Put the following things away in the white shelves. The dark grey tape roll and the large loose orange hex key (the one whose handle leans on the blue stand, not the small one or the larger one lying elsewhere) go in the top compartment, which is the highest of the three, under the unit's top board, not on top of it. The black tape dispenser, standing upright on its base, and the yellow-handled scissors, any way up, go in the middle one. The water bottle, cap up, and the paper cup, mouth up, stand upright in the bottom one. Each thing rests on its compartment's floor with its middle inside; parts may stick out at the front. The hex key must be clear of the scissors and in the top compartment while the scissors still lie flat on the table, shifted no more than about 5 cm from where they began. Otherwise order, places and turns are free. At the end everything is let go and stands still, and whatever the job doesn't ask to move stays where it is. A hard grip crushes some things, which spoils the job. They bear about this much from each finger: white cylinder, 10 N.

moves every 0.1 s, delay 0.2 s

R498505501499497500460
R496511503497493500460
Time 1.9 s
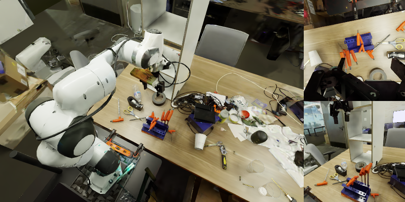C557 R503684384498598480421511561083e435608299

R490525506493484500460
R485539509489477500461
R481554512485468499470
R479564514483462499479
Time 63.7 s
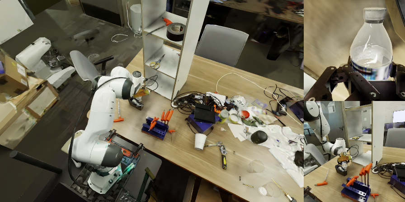C557 R470806471495598517405501469056e452663378

R499491497
R499480496
R499462494
R500443492
R500430489
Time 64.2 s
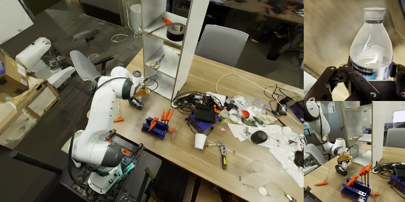C557 R470804472495598518405501469056e452660377

R501423483
R500433478497500500490
R499447475496501500490
R499465474496501500490
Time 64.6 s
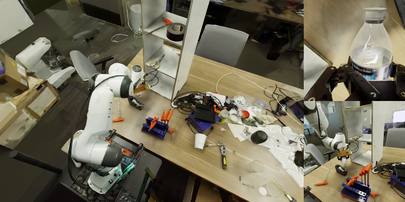C557 R471789475494598519405501468056e451654375

R499479476496501499490
R500487478496501499490
R500489481497501499490
R500488483497501499490
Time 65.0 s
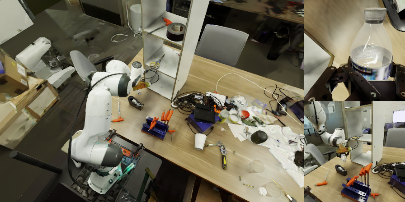C557 R471783472494598519405500468056e451648371

R501487485497501499490
R500487487
R500488490
R500492493
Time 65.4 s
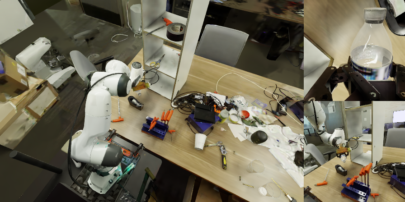C557 R471782470494598517405500468056e450646371

R500496496
hold
R500503501
R500504502
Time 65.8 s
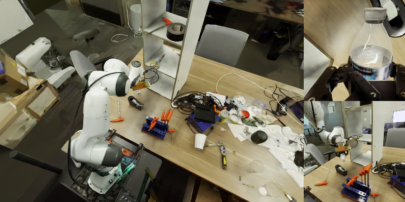C557 R471779468495599516405500469056e450643369

R501503503
R501503504
R501503504
R501503504
R501503504
R501503504
R502498504500498497490
R503492503499496495490
